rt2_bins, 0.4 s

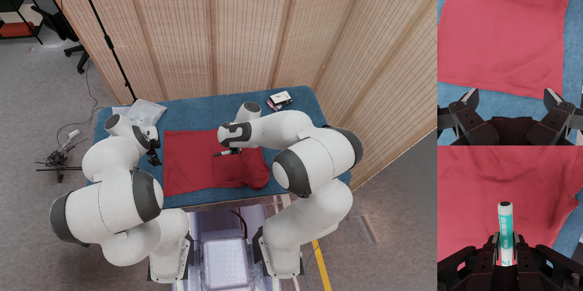R 419 -55 133, -4 21 -98, -98 -20 0, 17. L 376 296 181, 8 -30 -95, -97 -23 -1, 85. Camera -161 23 1167, 51 -1 -86, -3 -100 -1

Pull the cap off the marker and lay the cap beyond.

0 125 174 130 128 128 128 255 131 123 129 127 129 126 0
